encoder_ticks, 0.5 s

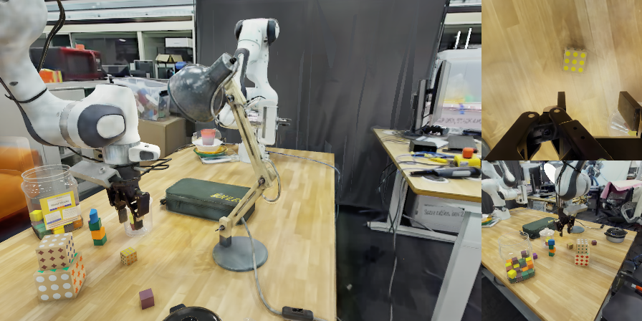R joints 11 33 -2 -118 1 151 11, 577 90 96, -2 -2 -100, 6 100 -2, 57. Camera 145 -471 479, 83 46 -31, 49 -87 2
2176,2424,2026,707,2056,3762,2173,57

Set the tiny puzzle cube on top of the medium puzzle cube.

2164,2411,2028,637,2080,3827,2202,56
